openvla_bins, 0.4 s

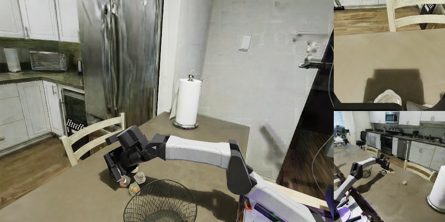R -190 245 678, -71 37 60, 54 -26 80, 59. Camera 499, 7 -93 -35

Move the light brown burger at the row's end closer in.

162 90 118 121 159 143 221
